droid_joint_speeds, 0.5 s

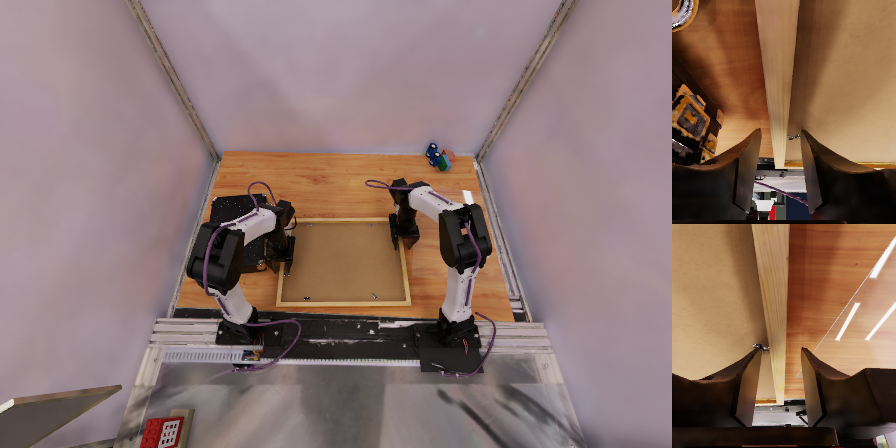R joints 18 116 81 -59 0 17, 303 -197 23, -6 -2 -100, 2 -100 2, 42. L joints -17 99 58 -56 1 -18, 212 224 23, -12 1 -99, 2 -100 -1, 41. Camera -167 14 959, 51 2 -86, 1 -100 -2

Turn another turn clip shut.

[-0.01, -0.08, 0.15, -0.20, -0.01, 0.01, 0.53, 0.00, -0.09, 0.18, -0.26, 0.00, 0.00, 0.53]
